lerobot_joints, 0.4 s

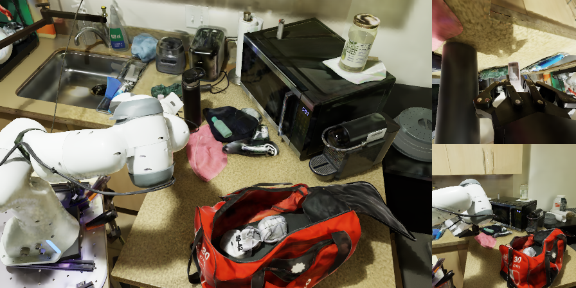R joints -22 74 54 -132 -18 201 -60, 408 482 95, 8 83 -55, -97 19 14, 33. Camera 319 -641 1059, 19 65 -73, 96 -28 0
{"j1.pos": -22.2, "j2.pos": 74.2, "j3.pos": 54.4, "j4.pos": -131.6, "j5.pos": -17.8, "j6.pos": 200.6, "j7.pos": -60.3, "grip.pos": 37}

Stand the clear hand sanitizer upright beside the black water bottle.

{"j1.pos": -21.9, "j2.pos": 84.8, "j3.pos": 52.8, "j4.pos": -123.3, "j5.pos": -27.7, "j6.pos": 198.1, "j7.pos": -69.3, "grip.pos": 0}
